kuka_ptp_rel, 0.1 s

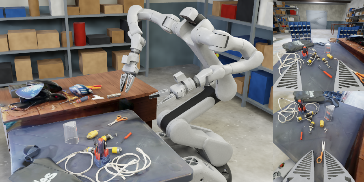R joints 72 -61 -133 -144 123 -24 -40, 429 -48 208, 41 35 -84, 62 -79 -3, 29. L joints 127 -2 -8 -164 -6 16 -7, 349 247 232, 94 -3 -33, -3 -100 1, 119. Camera 989 1682 864, -33 -88 -34, -94 35 0

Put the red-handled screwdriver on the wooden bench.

R: PTP_REL {A1 -2.70, A2 2.10, A3 2.23, A4 0.15, A5 -0.31, A6 1.27, A7 -1.47}
R: GRIP(29.0)
